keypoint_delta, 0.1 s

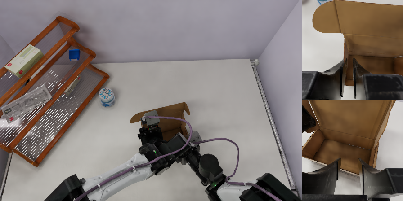R 112 857 260, -53 24 82, 84 1 54, 43. L -5 811 278, -29 51 81, 94 0 33, 15. Camera 918, 1 89 46, 100 -1 0

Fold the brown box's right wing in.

R500503500498506496505505501 L499499499506500503497500500
